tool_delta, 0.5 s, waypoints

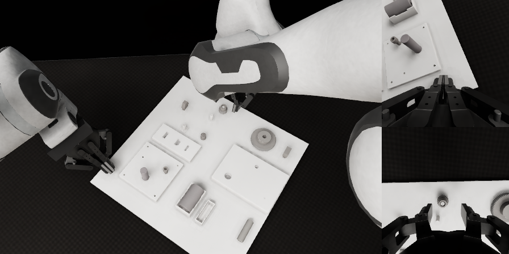R 91 711 485, -1 100 -2, 82 0 -58, 46. L -194 741 321, 47 84 -27, -77 24 -59, 1. Camera 771, 0 87 50, 100 0 0

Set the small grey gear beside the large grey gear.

R503493518501502502500 L494502510500500501499
